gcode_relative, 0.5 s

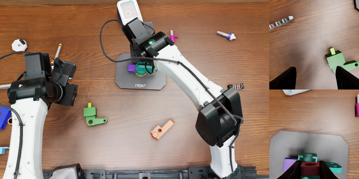R 445 0 135, 45 -1 -89, 3 -100 2, 23. L 285 263 164, 29 -9 -95, -27 -96 0, 50. Camera 49 44 896, 31 -1 -95, -2 -100 0

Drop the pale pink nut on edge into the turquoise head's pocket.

T1 G91 G1 X-2.5 Y8.8 Z-4.2 A0.9 B-1.1 C-1.5 S0.0
T2 G91 G1 X0.3 Y0.1 Z-0.1 A-0.1 B-0.2 C0.5 S50.2
